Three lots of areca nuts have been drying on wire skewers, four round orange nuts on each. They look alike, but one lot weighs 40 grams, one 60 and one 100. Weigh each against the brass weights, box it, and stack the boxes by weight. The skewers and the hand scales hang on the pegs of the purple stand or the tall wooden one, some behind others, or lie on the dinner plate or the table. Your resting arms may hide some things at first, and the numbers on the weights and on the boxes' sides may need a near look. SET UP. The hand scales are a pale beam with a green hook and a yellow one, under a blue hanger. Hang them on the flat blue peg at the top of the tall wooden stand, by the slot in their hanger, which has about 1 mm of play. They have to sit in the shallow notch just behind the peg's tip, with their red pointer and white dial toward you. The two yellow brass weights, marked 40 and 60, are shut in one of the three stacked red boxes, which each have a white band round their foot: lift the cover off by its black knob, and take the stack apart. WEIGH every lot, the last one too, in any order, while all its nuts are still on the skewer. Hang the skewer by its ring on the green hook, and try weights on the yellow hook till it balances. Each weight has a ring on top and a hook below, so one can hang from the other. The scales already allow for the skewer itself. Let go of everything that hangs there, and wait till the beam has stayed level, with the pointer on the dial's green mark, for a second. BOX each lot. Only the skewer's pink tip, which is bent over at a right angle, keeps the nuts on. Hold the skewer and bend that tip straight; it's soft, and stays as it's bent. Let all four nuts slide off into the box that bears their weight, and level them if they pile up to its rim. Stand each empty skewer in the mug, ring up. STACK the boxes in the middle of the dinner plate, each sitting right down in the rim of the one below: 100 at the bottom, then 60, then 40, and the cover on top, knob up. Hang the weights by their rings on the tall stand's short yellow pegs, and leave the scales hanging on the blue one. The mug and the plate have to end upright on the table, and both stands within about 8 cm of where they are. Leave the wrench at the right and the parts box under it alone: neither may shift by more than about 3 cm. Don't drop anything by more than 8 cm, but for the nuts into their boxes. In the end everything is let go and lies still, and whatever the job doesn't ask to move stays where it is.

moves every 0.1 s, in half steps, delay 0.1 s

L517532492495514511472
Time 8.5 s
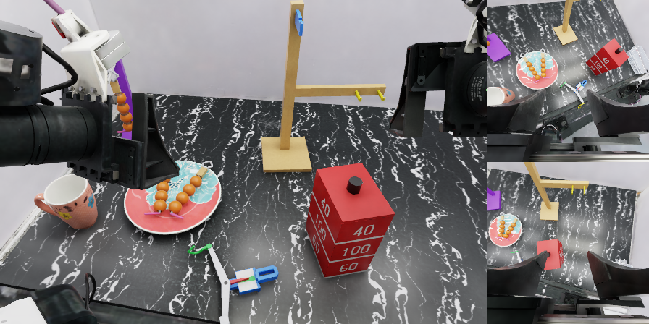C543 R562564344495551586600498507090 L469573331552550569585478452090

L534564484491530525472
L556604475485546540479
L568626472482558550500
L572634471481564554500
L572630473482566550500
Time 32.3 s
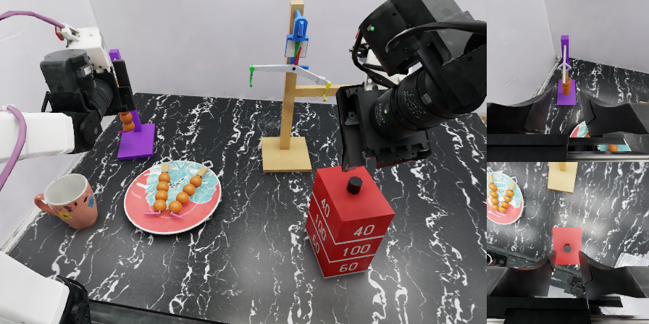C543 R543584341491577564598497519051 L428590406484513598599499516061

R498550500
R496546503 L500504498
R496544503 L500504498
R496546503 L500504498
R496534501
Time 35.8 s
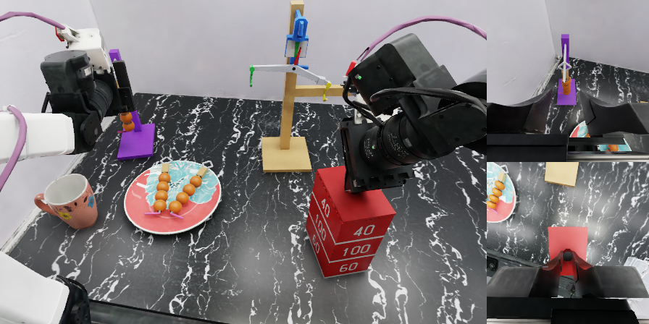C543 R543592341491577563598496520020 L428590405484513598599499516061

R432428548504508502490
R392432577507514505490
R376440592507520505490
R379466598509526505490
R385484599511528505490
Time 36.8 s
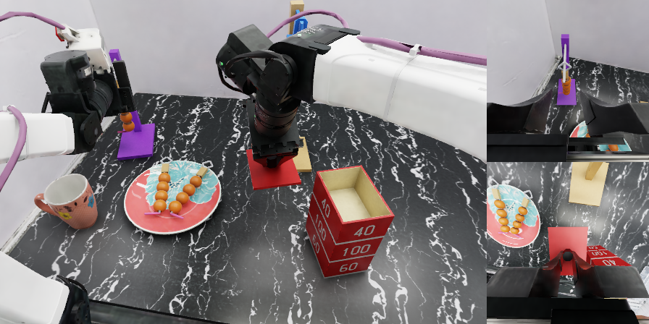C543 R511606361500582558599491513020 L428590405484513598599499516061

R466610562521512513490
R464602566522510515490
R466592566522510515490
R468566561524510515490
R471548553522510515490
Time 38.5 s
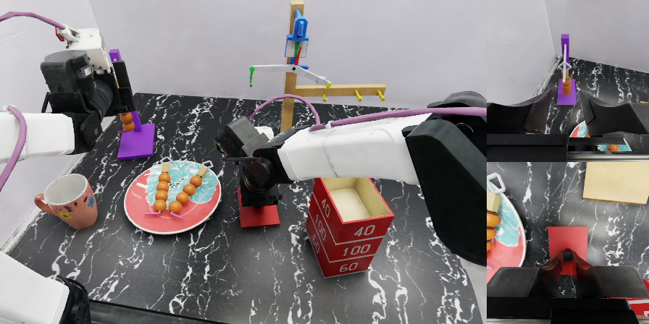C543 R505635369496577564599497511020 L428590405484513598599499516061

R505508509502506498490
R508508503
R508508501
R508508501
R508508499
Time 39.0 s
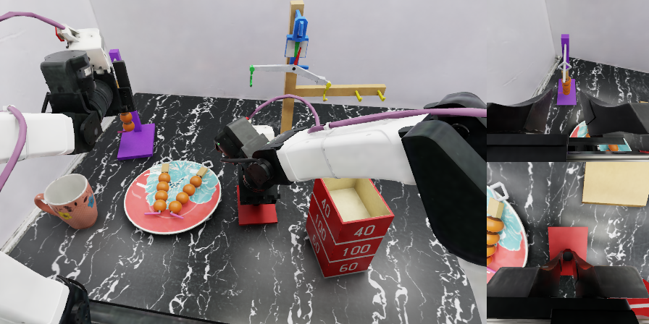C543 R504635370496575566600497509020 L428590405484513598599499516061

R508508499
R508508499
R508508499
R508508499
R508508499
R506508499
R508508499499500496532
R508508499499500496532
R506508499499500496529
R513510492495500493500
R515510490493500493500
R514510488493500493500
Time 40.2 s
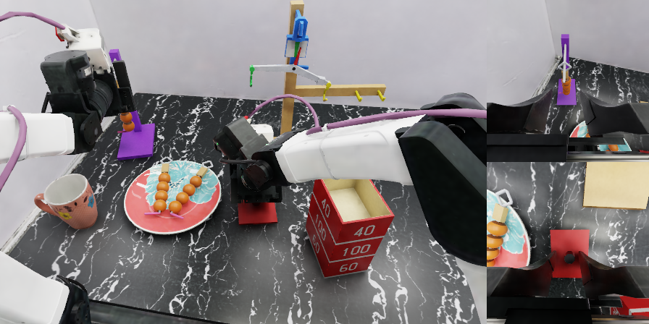C543 R504635371496574567600498508050 L428590405484513598599499516061

R514510488493500493500
R513488490493500495500
R511464491495500495500
R511442491495500495500
R506420497
R502390500
R495362505505498507500
R494322501510496513500
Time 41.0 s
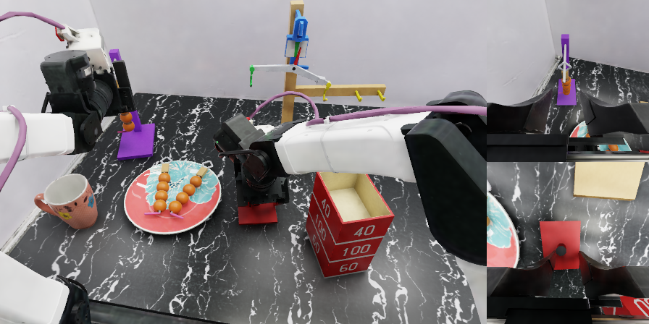C543 R509631367505580559599489507050 L428590405484513598599499516061

R499290494512496516500
R513268479510496517500
R522258470510494519500
R550284456502492518500
R576320439494490515500
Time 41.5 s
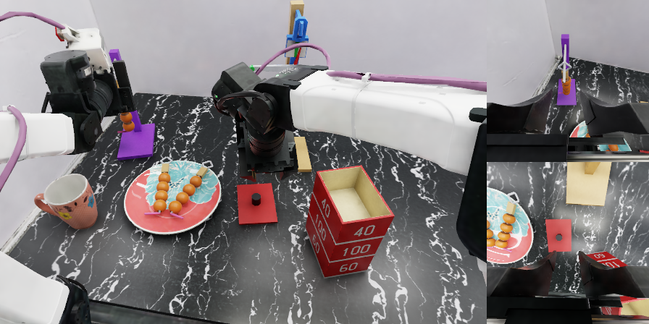C543 R512605364504581559599490507050 L428590405484513598599499516061

R602368428484488512500
R610398425482484512500
R610422425480482512500
R610442421478480511500
R602452426480478514500
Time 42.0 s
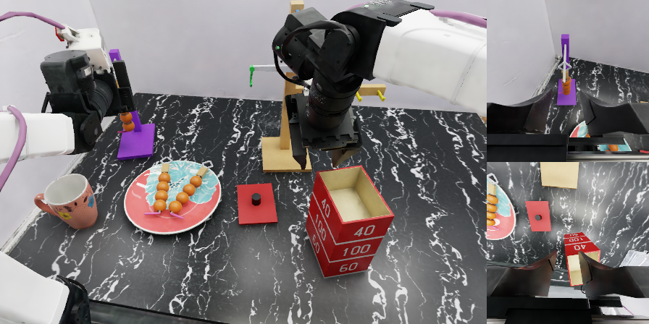C543 R539593351505590543599490510050 L428590405484513598599499516061

R596456427482478514500
R572456440488478515500
R550454454496480516500
R518458470502482516500
R498462482508484515500
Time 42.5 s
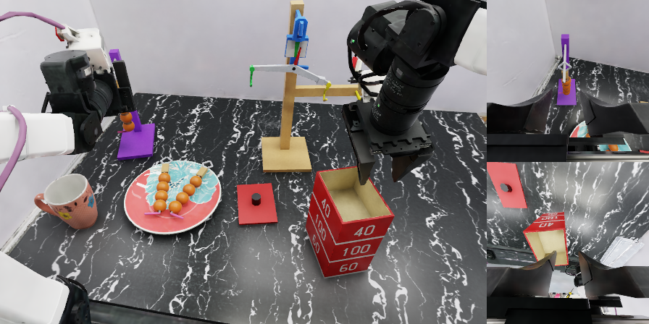C543 R554592342503596529598493516050 L428590405484513598599499516061

R485462492512488516500
R482462498514490516500
R482460500516492516500
R482460500516492514500
R486462500516494514500
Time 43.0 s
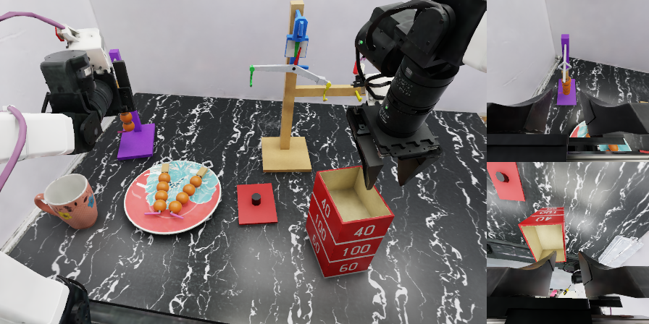C543 R554590341499595530598495519050 L428590405484513598599499516061

R487470504513496510500
R489484509509498507500
R491498511
R493500511
R497502510
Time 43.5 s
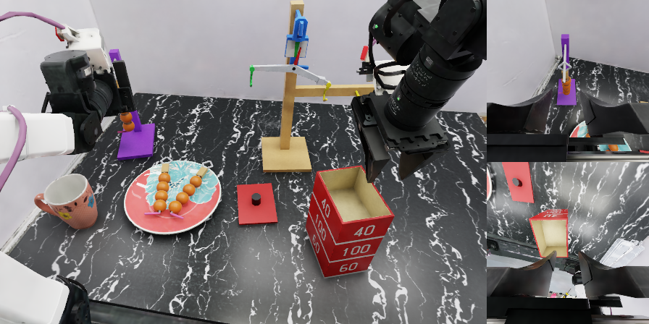C543 R553587341494594535598499520050 L428590405484513598599499516061

R499502506
R500502504
hold
hold
hold
hold
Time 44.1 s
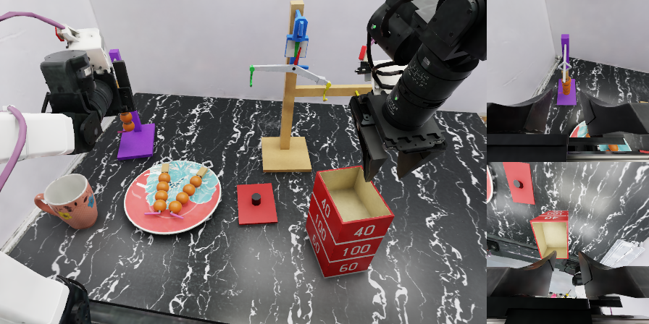C543 R552588341494594534598499520050 L428590405484513598599499516061

hold
hold
hold
hold
hold
R502518498500498498480
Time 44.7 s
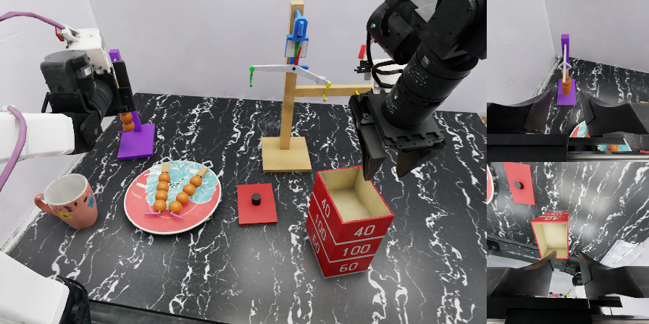C543 R552587342494594535598499520050 L428590405484513598599499516061

R502534496500498498480
R500546496500498498485
R503552494
R500542498
R500536500506496501500
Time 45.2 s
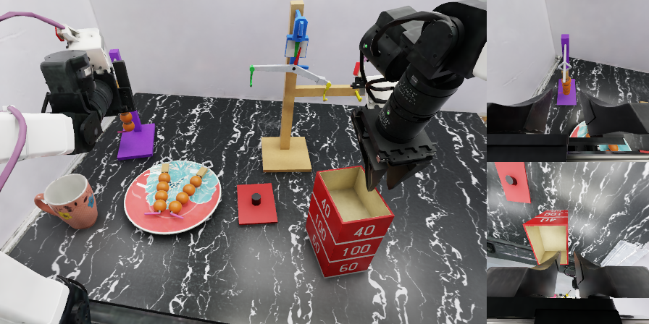C543 R552595341495595532598498520031 L428590405484513598599499516061

R500536498506496501500
R500538498506496501500
R500526496
R498514498
R498502498506498501500
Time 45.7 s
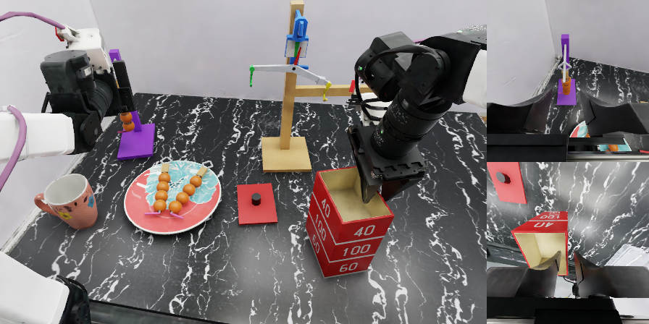C543 R552601342495594533598498520031 L428590405484513598599499516061

R501500494
R503500490
R503502490
R503502490
R503502494
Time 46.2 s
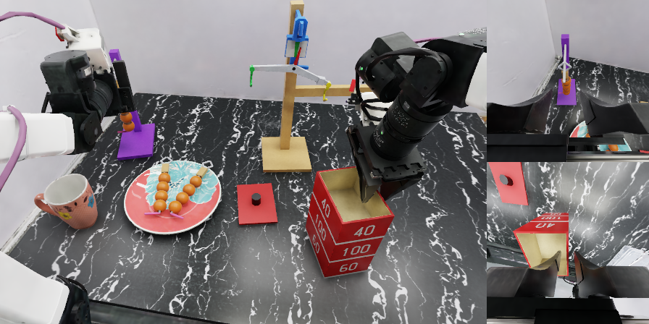C543 R552601341494594534598499521031 L428590405484513598599499516061

hold
hold
hold
hold
R500500500498500500470
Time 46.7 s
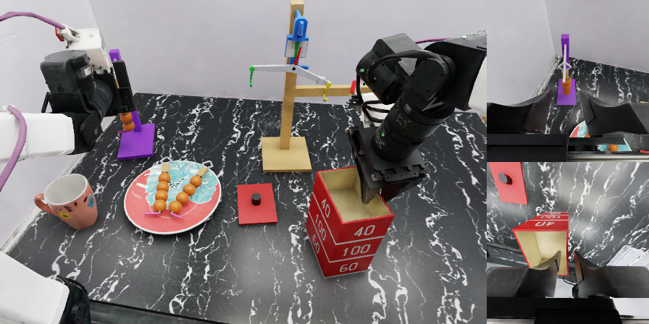C543 R552601341494594535598498521026 L428590405484513598599499516061

R500500500498500500470
R500500500498500500481
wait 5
R502492500
R500484498
R498464498
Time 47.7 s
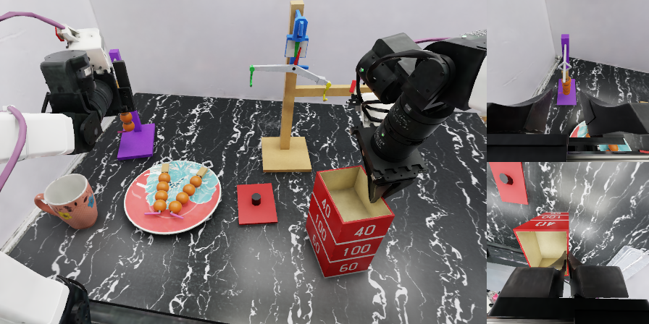C543 R552601341494594534598498521004 L428590405484513598599499516061

R494444497
R453448490502502500498
R412462481502506502498
R369490466498510502498
R349508463496516501498
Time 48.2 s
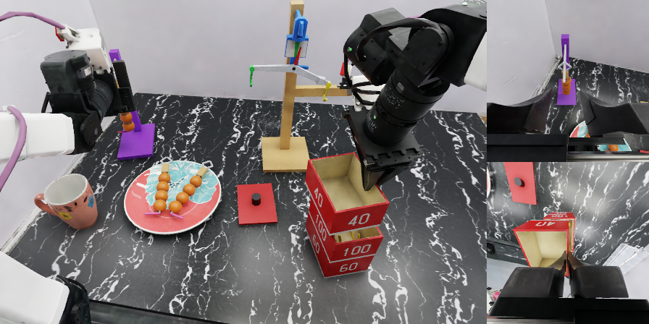C543 R542593339494594535597496525004 L428590405484513598599499516061

R357526468498522502498
R364540475501526504498
R382558479503528504498
R387570486505528507498
R386578494509526509498
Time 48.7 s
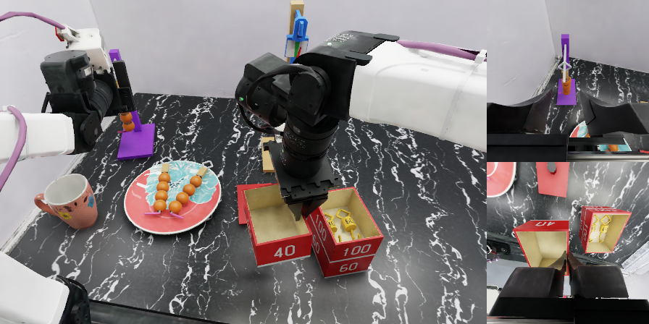C543 R515606330500595531598493520004 L428590405484513598599499516061

R383584498511524509498
R391582501511522511498
R399578502509520511498
R426564509509516511498
R448554514510514513498
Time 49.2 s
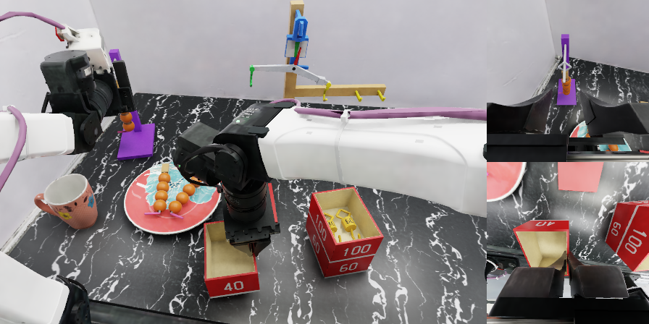C543 R500623327503595531599492514004 L428590405484513598599499516061

R468536516511512511498
R480532514509510509498
R489530509505508507498
R491532505505506505498
R496526501504504502498
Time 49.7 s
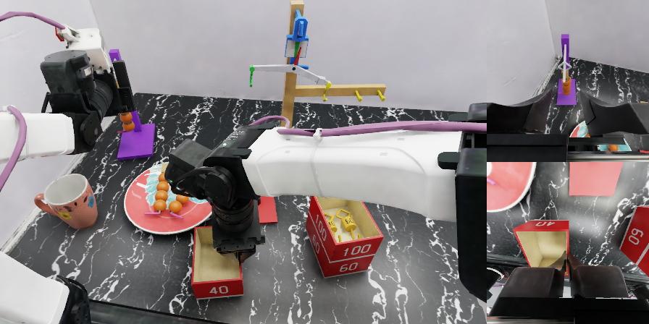C543 R496628329500594534599496511004 L428590405484513598599499516061

R496518501504504502498
R494512501
R496512501
R498510500
R498510500
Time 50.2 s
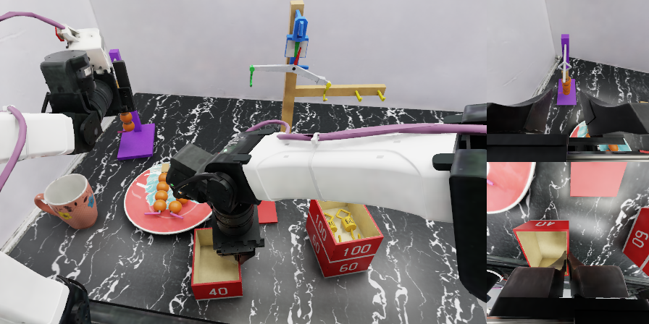C543 R496629329499594535599497510004 L428590405484513598599499516061

R500510500
R500510500
R500510500
R500508500
R500508500
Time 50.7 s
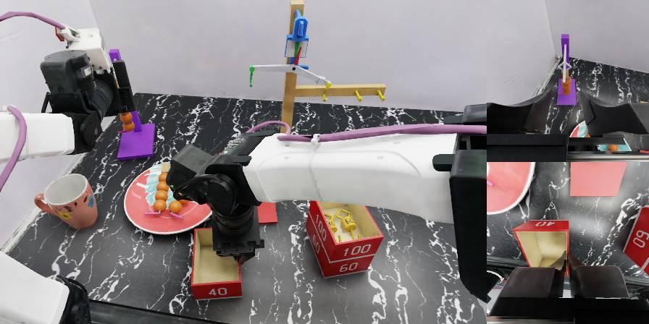C543 R496629329499594535599497510004 L428590405484513598599499516061

R500508500
R500508500
R500508500
R500508500
R500508500
R500508500500502500528
R500508500500502500528
R500506500500502500524
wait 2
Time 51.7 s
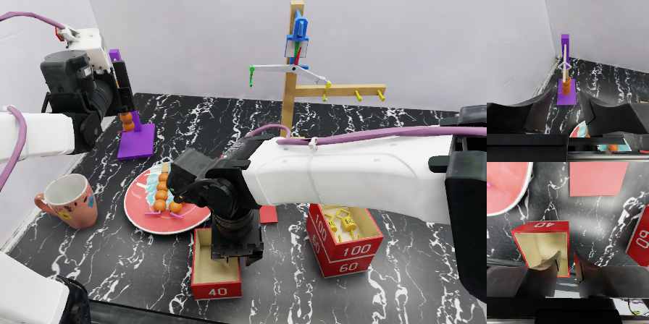C543 R496630329499593536600498508031 L428590405484513598599499516061

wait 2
R502476500
R502454500
R500432500
R498416502
R522408505
R545402508
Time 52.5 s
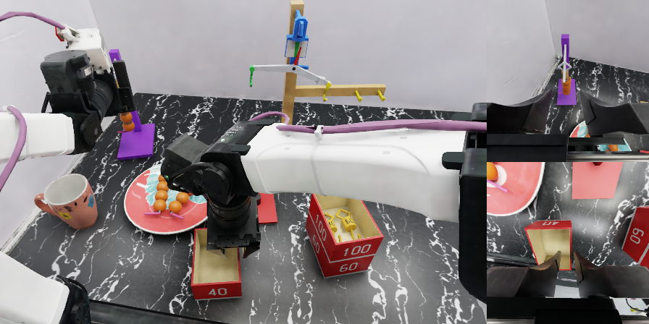C543 R494622330499593536600498508031 L428590405484513598599499516061

R597402516498494498500
R634390525500490500500
R663390534501488504500
R676404528500484504500
R665436520498480502500
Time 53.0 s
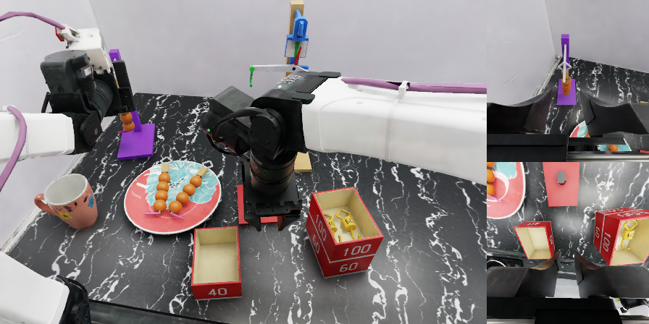C543 R517607336500592538600497507031 L428590405484513598599499516061

R653460515494476501500
R643480514494474501500
R637486515496474503500
R607486513499474506500
R577482512501474508500
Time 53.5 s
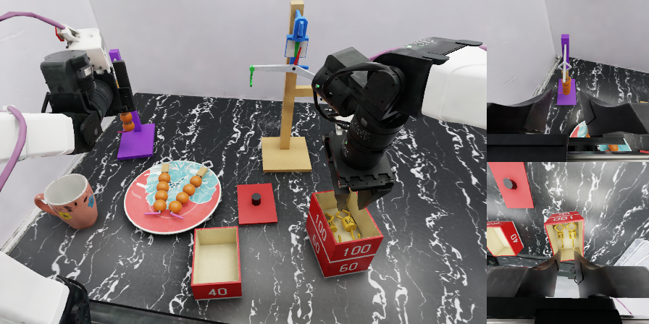C543 R550604340502594533599493512031 L428590405484513598599499516061

R533482508503476510500
R508486503503480510500
R494488499505486511500
R492488499505490509500
R492486499505492509500
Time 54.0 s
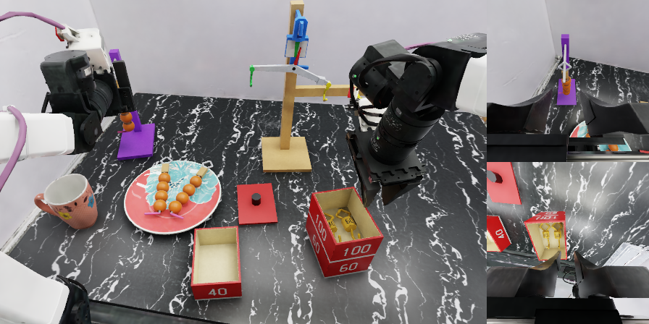C543 R553604341499595532598494519031 L428590405484513598599499516061

R492484501505494509500
R494486501505496509500
R496490501503498506500
R498496502
hold
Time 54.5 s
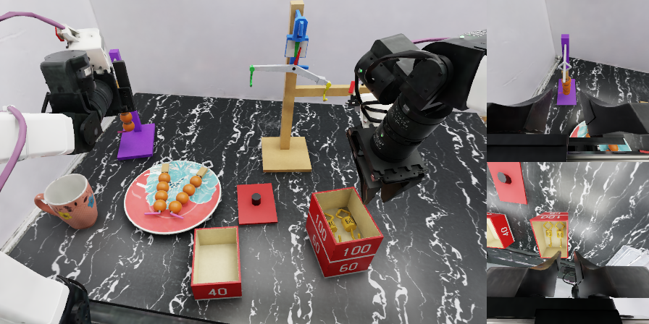C543 R552601341494594535598498522031 L428590405484513598599499516061

hold
hold
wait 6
R504520502
R504538502
R504548502
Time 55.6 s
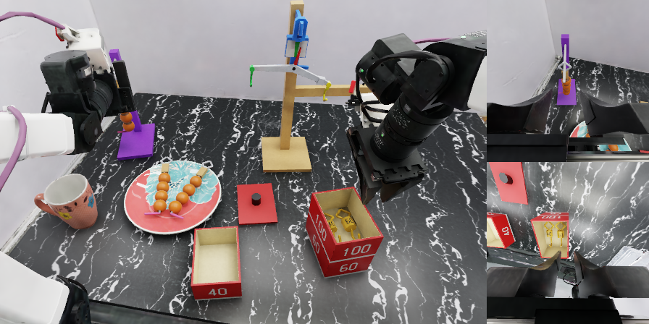C543 R553605341495594533598498521031 L428590405484513598599499516061

R500546504
R497538510
R495536511506500503500
R495536511
R495536511
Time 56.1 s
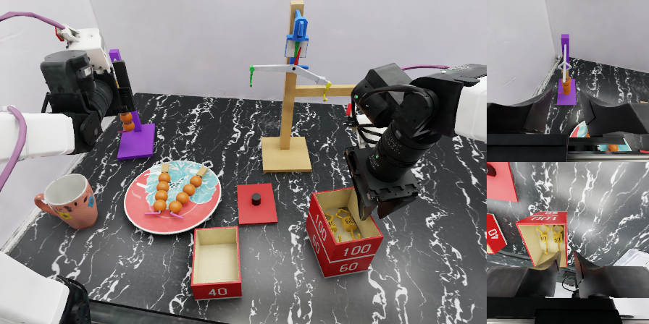C543 R553613340495594533598498521031 L428590405484513598599499516061

R495522511
R495512509
R495502509
R497502506
R498502502
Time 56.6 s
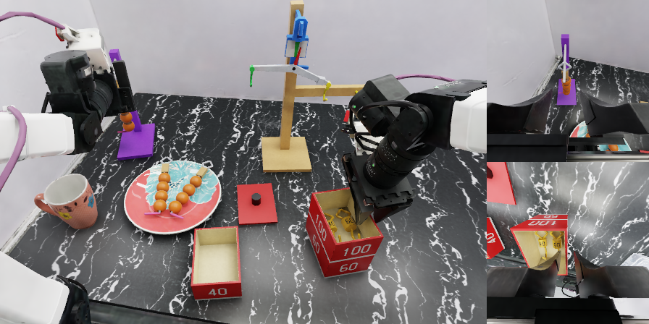C543 R553615341494594535598498521031 L428590405484513598599499516061

hold
hold
hold
R500502500500498500470
R500502500500498500470
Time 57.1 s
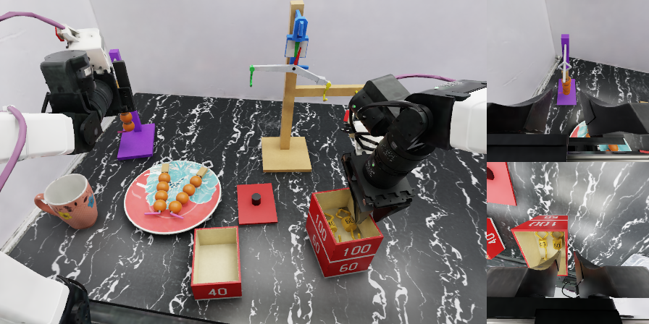C543 R553615341494594535598498521021 L428590405484513598599499516061

R500502500498498500480
hold
hold
hold
hold
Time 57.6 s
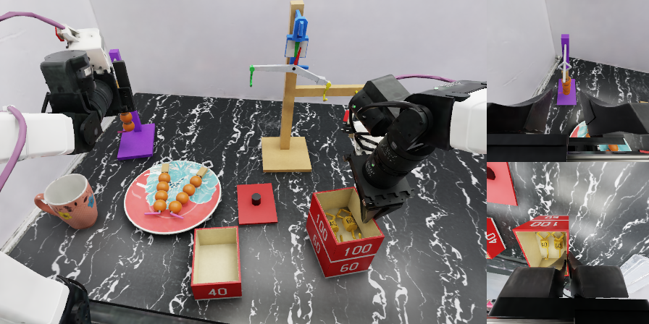C543 R552615341493594535598499522004 L428590405484513598599499516061

hold
R500492500
R500484500
R496462498
R494442497
R451442488
R407446485506504503498
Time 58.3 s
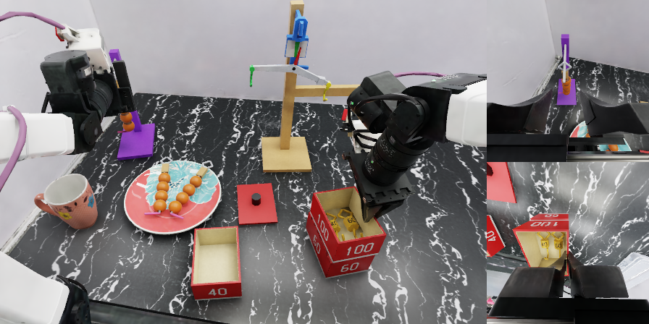C543 R551612341495595532597497523004 L428590405484513598599499516061

R381472481508506503498
R372496476505508505498
R393514483505514505498
R406520492507518505498
R429526505511518507498
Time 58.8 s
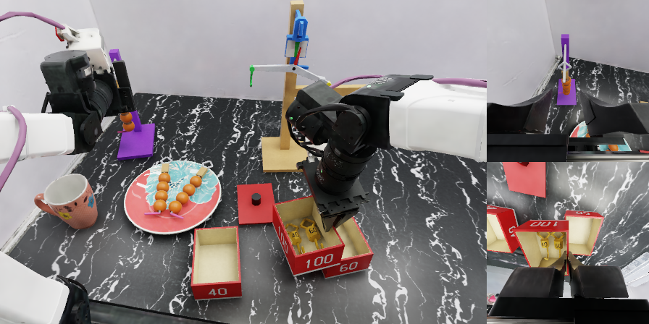C543 R529616335495595530596497526004 L428590405484513598599499516061

R448540510511516505498
R474550515512516503498
R492560515510512501498
R499552512510510499498
R492532513512508503498
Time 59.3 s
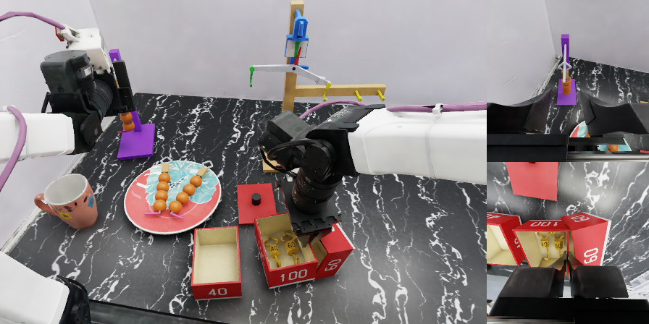C543 R526627334497595530597496523004 L428590405484513598599499516061

R488516517513508506498
R486510516511506507498
R488508515511506507498
R491506511509506505498
R491504509507506505498
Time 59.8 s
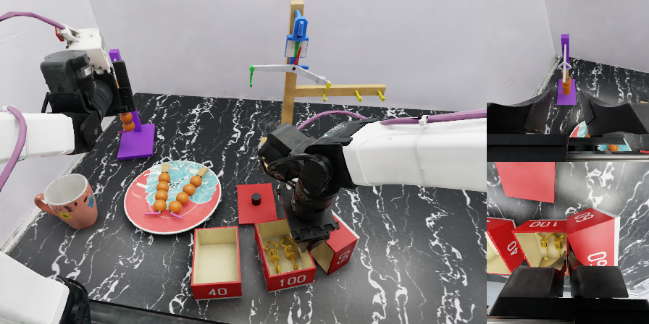C543 R526629335496595531597497523004 L428590405484513598599499516061

R491502509508506503498
R491502509508506503498
R491502509508506503498
R493502509508506503498
R493502511508508503498
R493502511508508503498
R493502511508506503498
R493502511508506503498
R495502509508506503498
R495502511508506503498
R495502511508506503514
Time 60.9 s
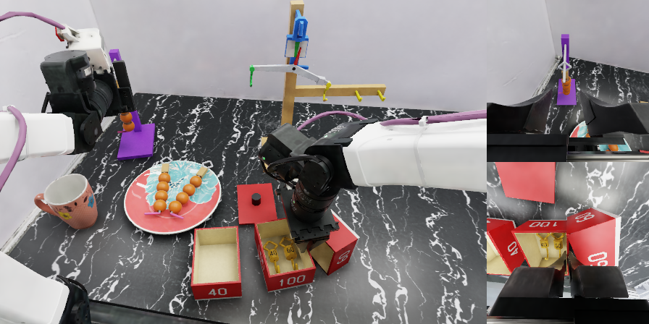C543 R526629335496595532597497522004 L428590405484513598599499516061

R495502511506506503510
R495502509506506503509
R500496502
R500494498
R502494496
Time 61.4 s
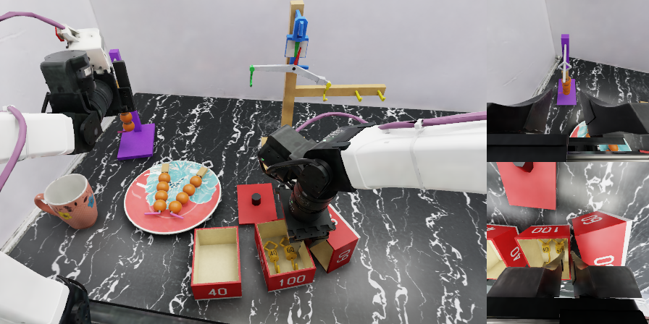C543 R524630337495594535598498519014 L428590405484513598599499516061

R505474489
R506456483
R507438477
R503420474
R499404476
